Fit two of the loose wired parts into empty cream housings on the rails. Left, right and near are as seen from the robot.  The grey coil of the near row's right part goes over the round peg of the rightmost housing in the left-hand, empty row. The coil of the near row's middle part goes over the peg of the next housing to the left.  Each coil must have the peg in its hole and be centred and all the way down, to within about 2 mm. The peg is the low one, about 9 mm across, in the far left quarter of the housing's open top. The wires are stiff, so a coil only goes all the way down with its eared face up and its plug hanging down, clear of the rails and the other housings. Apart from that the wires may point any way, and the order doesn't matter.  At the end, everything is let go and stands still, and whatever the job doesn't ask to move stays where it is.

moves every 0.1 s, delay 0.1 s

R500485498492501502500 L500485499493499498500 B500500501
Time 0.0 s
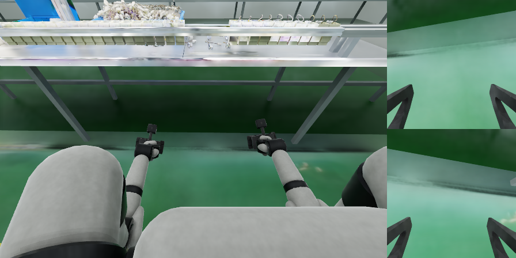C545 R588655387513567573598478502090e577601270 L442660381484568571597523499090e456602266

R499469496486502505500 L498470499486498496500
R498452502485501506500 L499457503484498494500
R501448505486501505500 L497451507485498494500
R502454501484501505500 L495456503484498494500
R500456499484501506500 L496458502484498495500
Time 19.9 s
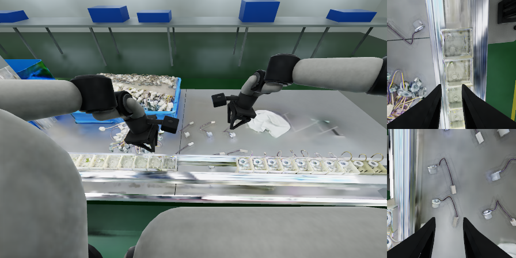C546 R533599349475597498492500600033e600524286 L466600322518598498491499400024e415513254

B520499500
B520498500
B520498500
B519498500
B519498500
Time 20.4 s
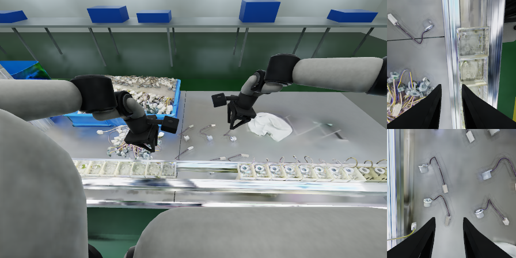C546 R531595350475597498492500600033e597519287 L463596323518598498492499400024e412509254

B519498500
B515499500
B510499500
B505499500
hold
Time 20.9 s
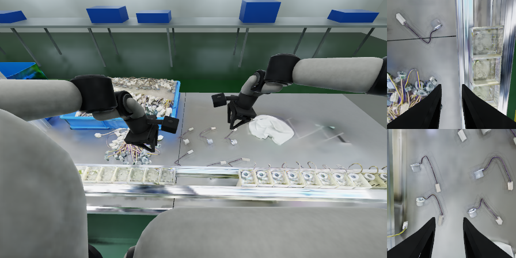C546 R530600352475597498492500600033e597524288 L463600325518598498492499400024e412514256

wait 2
R499510497500498500500
R498521494500497499500
R498531488500496498500
R495535485500495498500
R495528489501495499500
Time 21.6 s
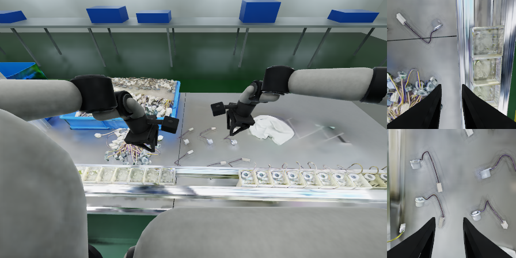C546 R531608349478597497489500599033e597527289 L463600325518598498492499400024e412514256

R493528490501494499500
R494531490501494498500
R494536487500494498500
R497535491500495498500
R497529496501496499500
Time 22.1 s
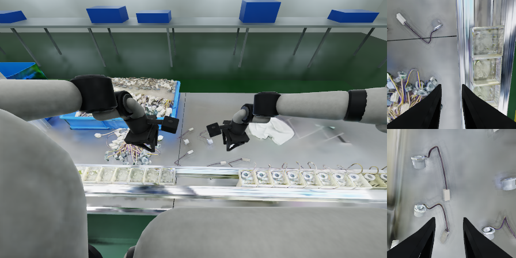C546 R529624343482598495479501598033e595534291 L463600325518598498492499400024e412514256

R497524498501497499500
R497519497500497500500
R498516498
R498513500
R498511500
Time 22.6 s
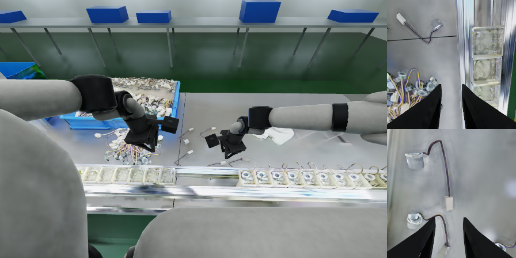C546 R529634342483598495475501597033e594540293 L463600325518598498492499400024e412514256

R498509500
R499508500501499500500
R499508500
R498508500
R498507500
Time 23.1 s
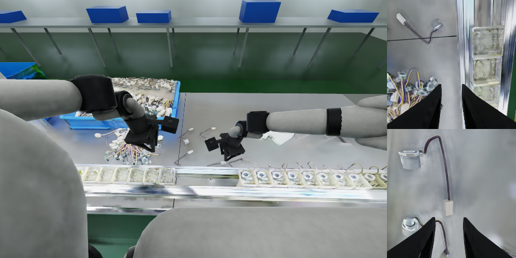C546 R528639342483599495474500597033e593542294 L463600325518598498492499400024e412514256

R499504500
hold
hold
hold
R499508501
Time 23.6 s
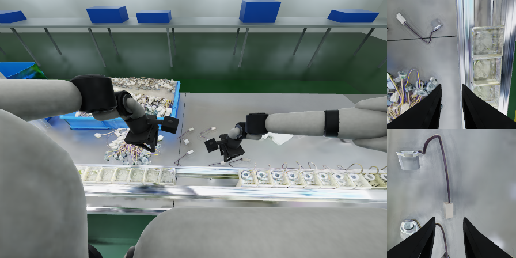C546 R528640342483598495474500597033e592544294 L463600325518598498492499400024e412514256

R499516500
R499520499 L507498503501504498500
R499519499 L514498506502507495500
R498514500 L519497508503510493500
R498510500 L518498509502510493500
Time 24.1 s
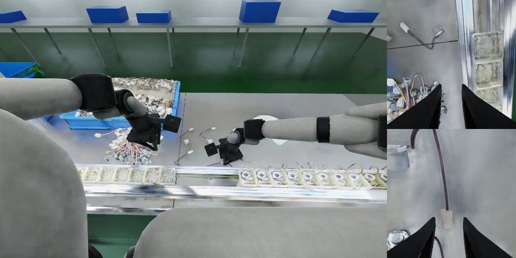C546 R529647342484599495474500597033e591548294 L466599326522598498485502401024e412514257

R498504500500500500468 L518499509502510492500
R498501501501500500468 L518498509502510492500
R499499501501500500482 L518498508502511492500
R500499501501500500487 L518497507502511491500
R500497505500500500487 L517498507502511491500e502504510
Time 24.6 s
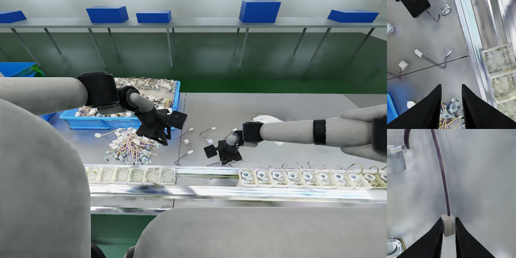C546 R528649342483598496474500597014e590549295 L475598330534594497468509406024e412517261

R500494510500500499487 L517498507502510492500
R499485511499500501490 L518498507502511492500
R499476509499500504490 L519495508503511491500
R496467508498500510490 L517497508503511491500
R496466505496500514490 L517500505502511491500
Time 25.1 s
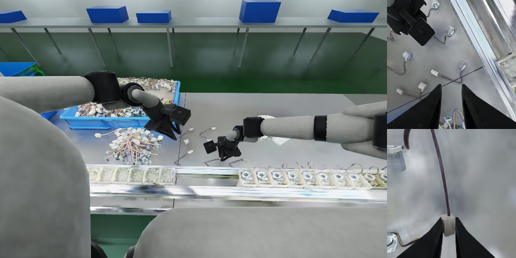C546 R527645345479598495473499596014e591548295 L483596334546589494452519414024e412520267

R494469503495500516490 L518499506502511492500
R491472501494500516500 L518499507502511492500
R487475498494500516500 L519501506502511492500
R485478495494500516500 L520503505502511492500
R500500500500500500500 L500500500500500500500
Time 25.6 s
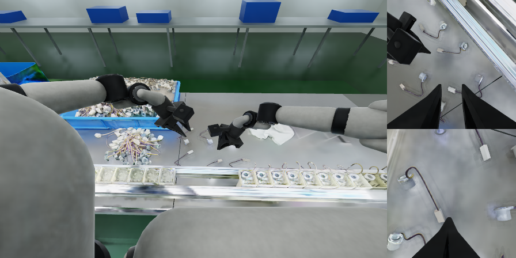C546 R521630347453588488473499596000e596545292 L491596337557581488441530425024e413527273

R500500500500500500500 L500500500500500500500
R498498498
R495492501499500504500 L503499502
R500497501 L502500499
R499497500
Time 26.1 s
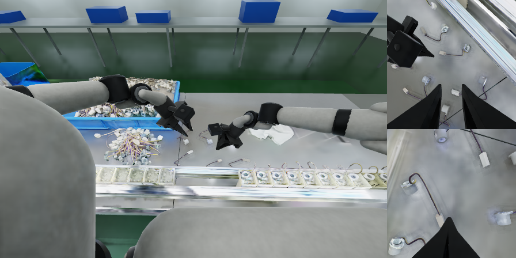C546 R520630347451586487473499596000e596546291 L492596338557581488440531426024e414528274

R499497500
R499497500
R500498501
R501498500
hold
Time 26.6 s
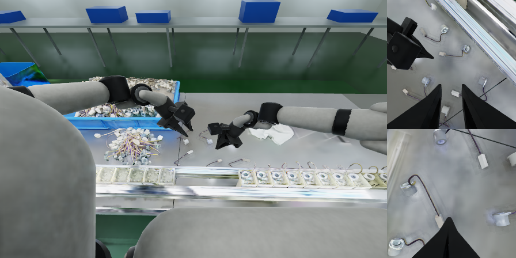C546 R520630347450586488473499596000e596546291 L492596337558581487440531426024e414528274

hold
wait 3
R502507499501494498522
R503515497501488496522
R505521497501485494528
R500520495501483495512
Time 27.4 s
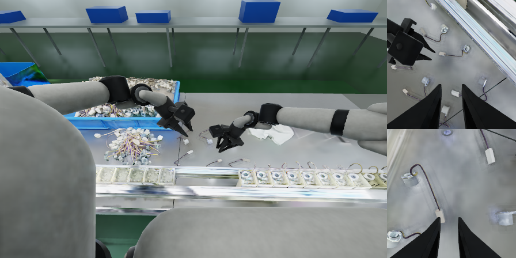C546 R522633347455588484464499593024e595547292 L492596337558581487440531426024e414528274

R501522494501485496506
R502525494501487496500
R502526493500492497500
R500524494500497499500
R498518496
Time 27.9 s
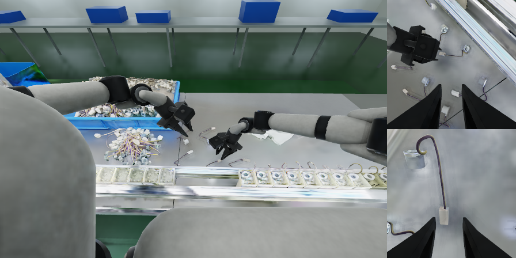C546 R524644345464590477446500584032e591552295 L492596337558581487440531426024e414528274

R499514498
R497506500501499500469
R497502501501500500469
R497500502501500500483
R498500502501500500489
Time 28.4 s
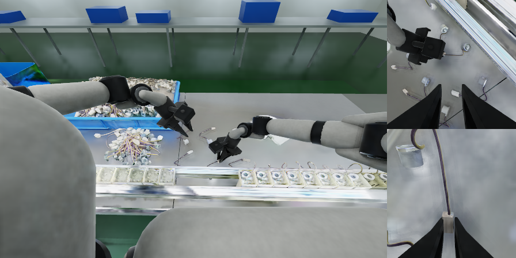C546 R524648343465590476446501584013e590555295 L492596337558581487440531426024e414528274

R498500502501500500489
R498500502501500500489
R498500502
hold
R500497505
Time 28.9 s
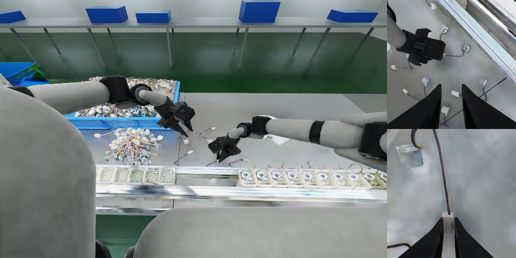C546 R524648344465590476445501584013e589555295 L492596337558581487440531426024e414528274

R500495510
R500486510499500501490
R500477507498500502490
R497467504494502505490
R495461505491504507490
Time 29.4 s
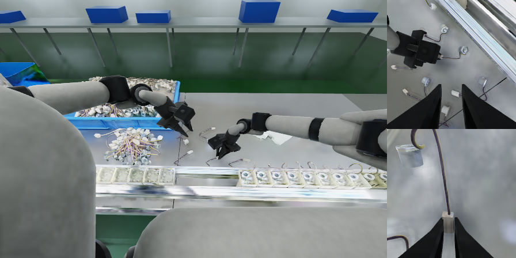C546 R523644346462589475447502585012e589554296 L492596337558581487440531426024e414528275

R492461503488505508490 L505497502503505500500
R489464498488505508490 L509496502506510500500
R494477498492503505490 L508496502504508500500
R494481498494503503490 L506498500503507500500
R493481497493503504490 L504499501504507500500
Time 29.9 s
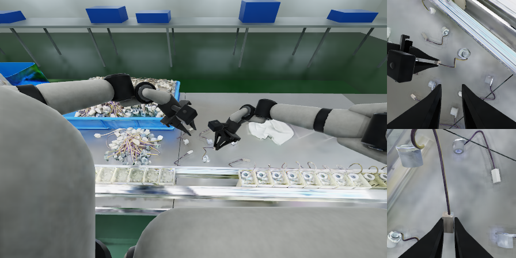C546 R518629347450579464453509588012e590551296 L495595338557581486433535434024e415530277

R492479497493503504490e503500498 L506498501504508500500
R494483498495502503490 L505498501503506500500
R496487497496501503490 L503501500503505500500
R498492495495501502490 L503502499502505500500
R499491497496501501490 L503502500502504500500
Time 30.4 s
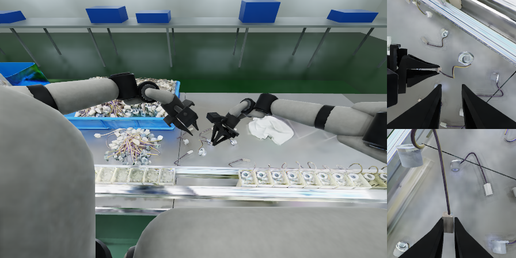C546 R515622347444573461455513589012e590551296 L497595338555582485427539444024e416532279

R498490498497501501490 L503501500502504500500
R497489498497501501490 L502501500502504500500
R498489498497501501490 L503501500502504500500
R499490499 L502501500502503501500
R501492500
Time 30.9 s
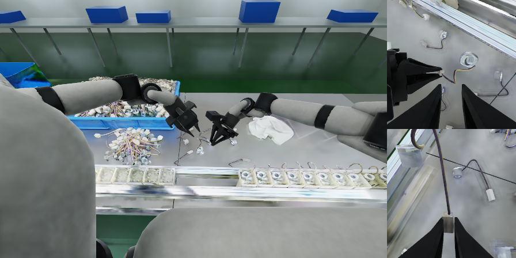C546 R513620346442570459457516589012e590551296 L498597338554583484423541451024e417533281

R501494500
R501495499
R501495499
R501495500
R502495500
R501496500
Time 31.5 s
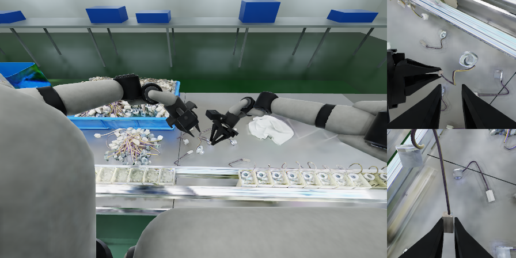C546 R513619346442570458457517589012e591550296 L498597338554583484423541451024e417534281

R501498500
hold
hold
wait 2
L504505499499498500500
L507510499499497501500
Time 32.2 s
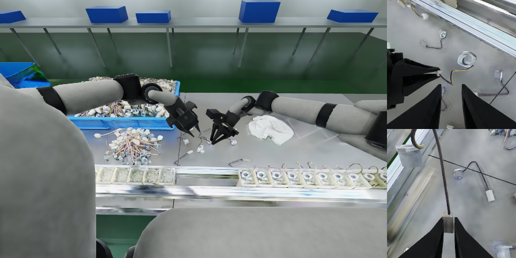C546 R513618346442570458457517589012e591550296 L498597338553583484423541451024e417534281

L506509499
L507508496498499499500
L506508498
L506509498499498500500
L505509498
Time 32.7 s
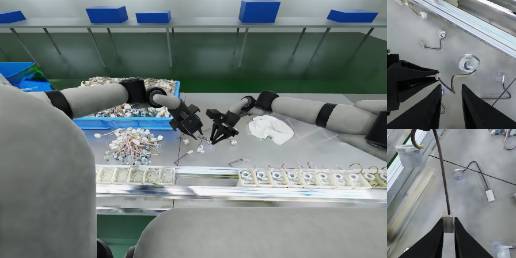C546 R513618346442570458457517589012e591550296 L500601338552584484423539450024e418536282

L504504499
L505504498
L505506498
L506507497
L504504498499499499476
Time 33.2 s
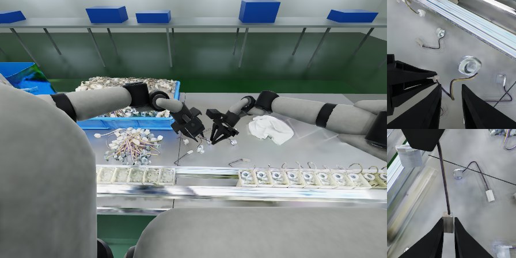C546 R513618346442570458457517589012e591550296 L502603337552584485423538449024e418537283

L503501499499499499476
L502500500499499499489
hold
L502500499
L502500498
L502500499
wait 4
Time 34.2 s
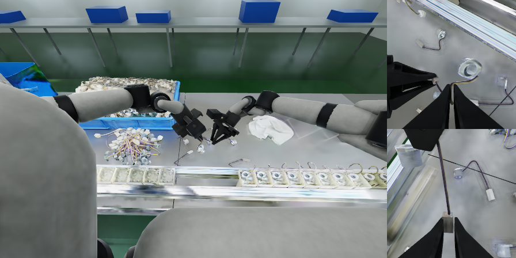C546 R514618346442570458457517589012e591550296 L503604337553584485424539448005e418538283

hold
R499499500500500501521
R499499500500500501521
R499498500500500501518
L499498502
L498497502
L498498502
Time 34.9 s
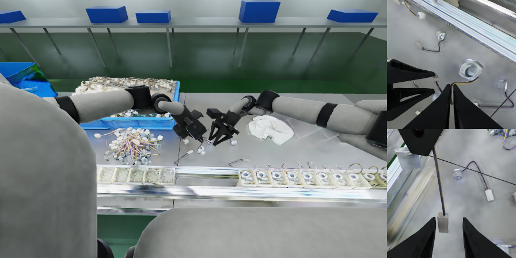C546 R513618346441570458457517589032e591550296 L503605336553583484424538448004e418537283

L499498502
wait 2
R509494504 L489500497499499504496
R518488508 L479501493497499508496
R531490510502506494500 L468501489495497513496
R540497509504511488500 L464499488494497516496
R528499506504509490500 L476498492496498511496
R524503503504509490500 L476497494496498511496
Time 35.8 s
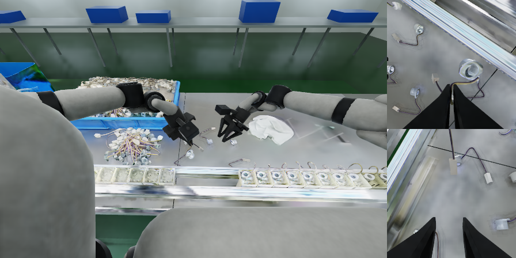C546 R524615349444574464464517592032e595545293 L492605333540589480421523443004e416532279

R528509501505512487500 L471499489494498515496
R534513500506514485500 L464498489493497519496
R536513503507515484500 L464496490494497518496
R532515500507514484500 L464497487493497518496
R529516499506513485500 L463499486493496518496
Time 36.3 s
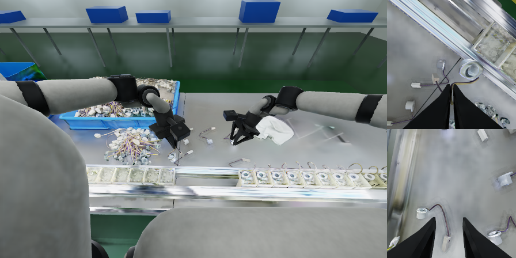C546 R537621348455587481488515598032e600538288 L477605328517595472421496439004e416526276

R519509500504508491500 L477500491496498511496
R519510500504509490500 L479502491497499509496
R523516500506512487500 L474506486496499511496
R525522497506512486500 L476509485496498509496
R522520497505510489500 L486508489499499504496
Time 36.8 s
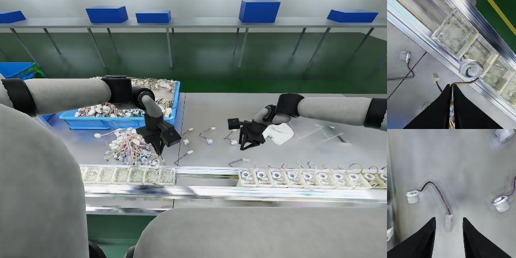C546 R547628348471596495508507599032e602536285 L465607323500594465426477437004e415523273

R517517497503507491500 L493507492e501493496
R512513497502505494500 L495506493e503492498
R508511498502503496500 L496501499
R506510499501502498500 L499496504
R505511498 L501498501
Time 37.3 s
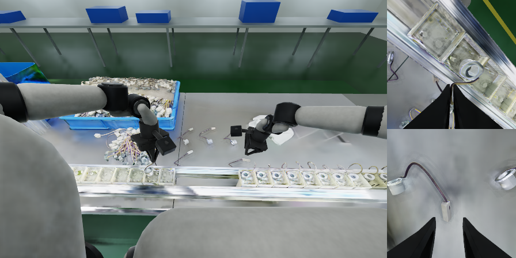C546 R553635347481598502518502598032e602538285 L461610319497593464427474437004e415521271

R505509500
R505508501501500498500
R503508501
R502508500501500498500
R503507500 Le505493502
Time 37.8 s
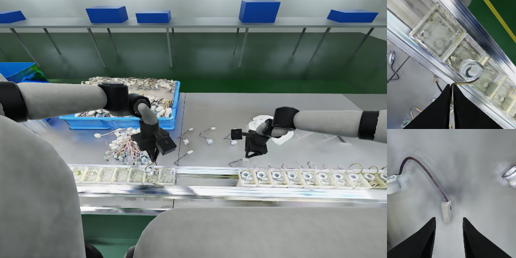C546 R554639346482598502519502598032e602540285 L461610319497593464427474437004e415521272

R503504500e502505499 Le505493502
R503502501e502504498 L500498501
R502500500
R503499500
R503499501 L499500498
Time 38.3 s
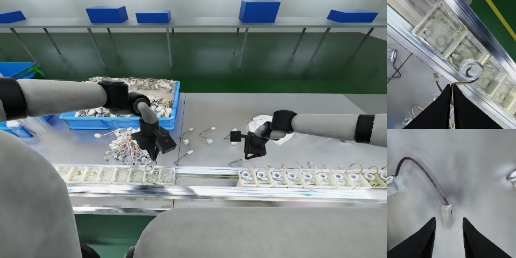C546 R554641346482598502518501598032e602542285 L461609320498594465427475437004e416519272

R504499501 L500500498
R503499500
R502499500
hold
hold
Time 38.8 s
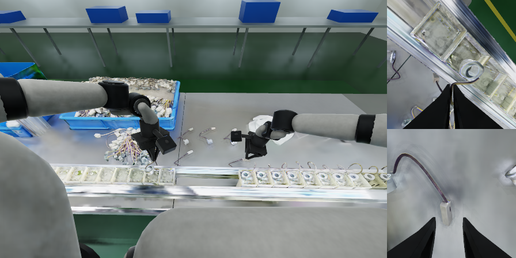C546 R555641346483599502519501598032e602542285 L461610320497593465427474437004e416519272

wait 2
L500502500500497500497
L500504501501493500497
L499507501501494501497
L499507500
L499505500
L499504500
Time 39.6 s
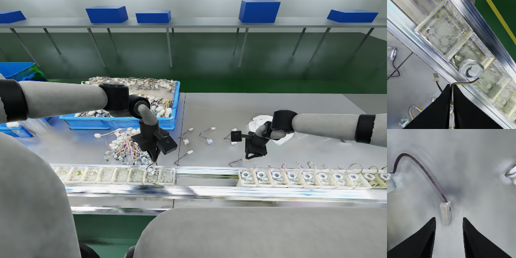C546 R555641346483599502519501598032e602542285 L462611320499594466430475433004e416519272

L498505500
L498504500
L498503500
hold
L498501500
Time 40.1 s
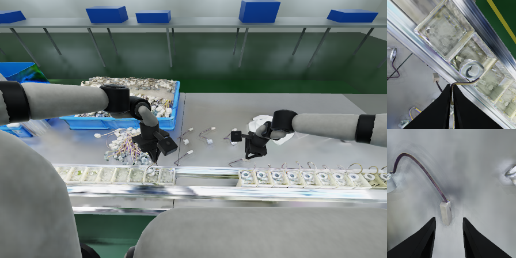C546 R555641346483599502519501598032e602542285 L462612320499594466430475433004e416520272

hold
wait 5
L500500500
L500501499
L499501499
L499501499
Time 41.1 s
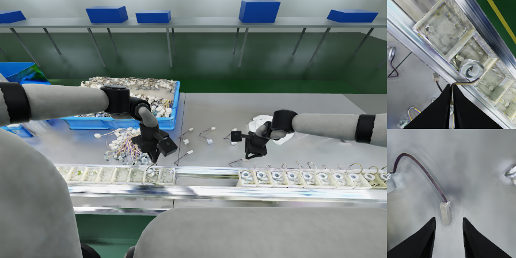C546 R555641346483599502519501598032e602542285 L461613320499594466431475433004e416520272

L499501499
L500502498
L499502498
L499501498
L499501499
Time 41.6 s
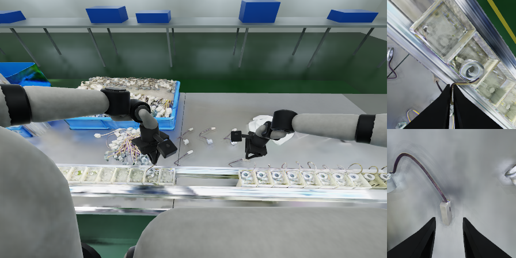C546 R555641346483599502519501598032e602542285 L461614319499594466431475433004e416521272

L499501500
L500502500
L500502500
L500502499
hold
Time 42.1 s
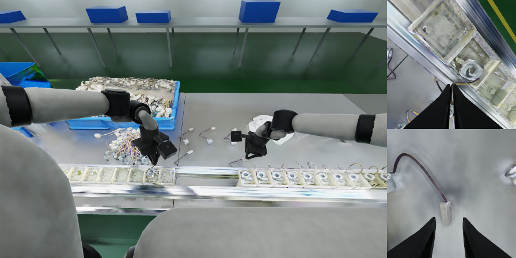C546 R555641346483599502519501598032e602542285 L461615319499594466430475433004e416521272

hold
L500500500
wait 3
R500506499 L499500500500500500521
R501514499 L499500500500500500521
R501519498501500500500 L500499500500500500516
R499518499 L501497501
R497512501 L503489504
R498509502 L505481507
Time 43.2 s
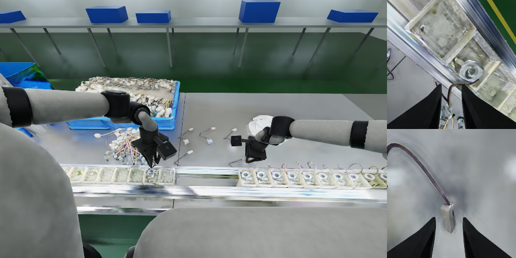C546 R556647345484599502520502598032e602546285 L461616319499594465431474433023e416521272

R498504503501499501469 L509477509503500496500
R497501503501499501469 L512475512507500492500
R497500503501499501483 L515479509509500489500
R497499502501499501487 L514482509510499488500
R498498506501499501487 L516483508510499487500
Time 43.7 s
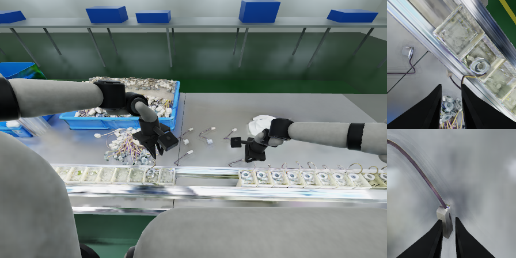C546 R556649345484599502519501598014e601547286 L465608323509596474430488430023e415518269

R497498510501499501487 L517485507510499487500
R498496516 L517487506511499487500
R497495518 L518488506511500487500
R494484515 L517490506510500488500
R492473510501499502490 L516491505510500488500
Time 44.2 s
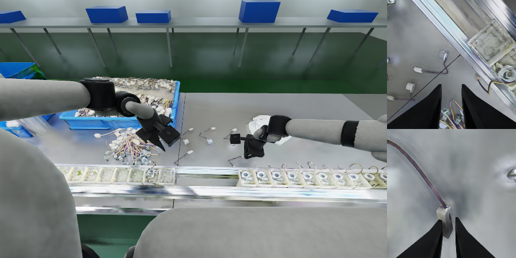C546 R556648350484599502519501598014e600547288 L474602328531595493432517429023e414516264

R484466508501496506490 L516493503509500489500
R479467505500493510490 L514494503508500490500
R482474503500493509490 L512495502507500492500
R476478501499493510490 L513496501507500492500
R470479499499491512490 L514497501507500491500
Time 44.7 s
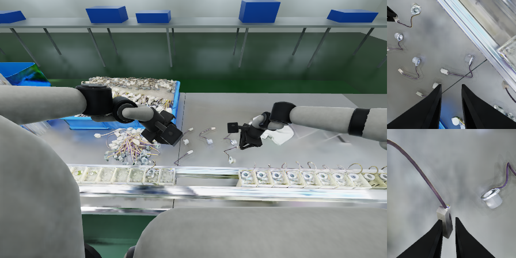C546 R547636354472596501510502599014e600543288 L481599331547588508438539432023e413516262

R473482500500492511490 L512497500505500492500
R471483498499492511490 L513497500506500491500
R467483497499491513490 L517497501508500490500
R473486499499492511490 L514499499505500492500
R471489497499492511490 L514499500505500492500
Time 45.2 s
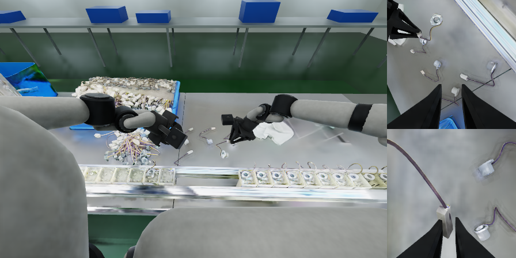C546 R534627354455589495496503600014e600543288 L487598333559578519446556437023e412518261

R467488496499491513490 L517498503507500491500
R471489497499492511490 L515499501506500493500
R473489497499493510490 L515501500505500493500
R475489498499494509490e496513504 L515500502505500493500
R475488498499494509490e495513504 L515502501504500493500
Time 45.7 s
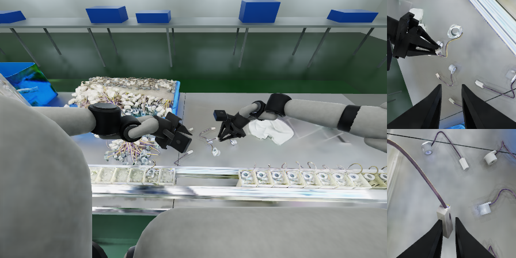C546 R521621354441580488483502598014e598547290 L493598335568568528455569443023e412521263

R480492497499495507490 L512501501504501495500
R483493496499495505490 L507501499502501498500
R487493498499497504490 L503500499
R489492500500498504490
R491493499500498503490 L501499499
